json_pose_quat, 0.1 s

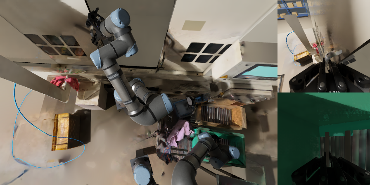R 519 -269 38, -31 16 -94, 83 -43 -34, 15. L -50 563 591, -54 42 -73, 61 79 1, 16. Camera 57 -24 1258, 8 27 -96, 96 -28 0
{"right": {"position": [0.519, -0.269, 0.038], "rotation": [0.149, -0.841, -0.511, 0.091], "gripper": 0.015}, "left": {"position": [-0.050, 0.563, 0.591], "rotation": [0.346, -0.300, -0.881, -0.121], "gripper": 0.016}}

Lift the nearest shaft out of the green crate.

{"right": {"position": [0.518, -0.270, 0.041], "rotation": [0.149, -0.841, -0.511, 0.092], "gripper": 0.000}, "left": {"position": [-0.090, 0.577, 0.591], "rotation": [0.349, -0.300, -0.880, -0.121], "gripper": 0.012}}
